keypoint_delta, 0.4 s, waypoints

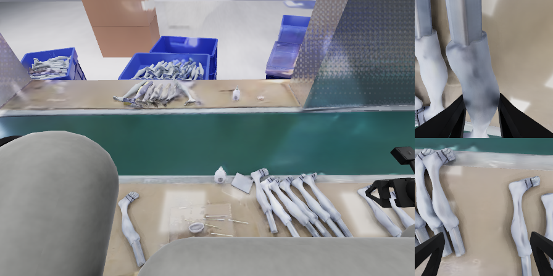R 494 516 286, -2 88 47, 100 -1 7, 88. L -487 600 267, -4 100 8, -95 -1 -31, 32. Base. Camera 676, 0 72 69, 100 0 0

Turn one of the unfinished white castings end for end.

R500500500495500500504500500 L500500499531501509470500489
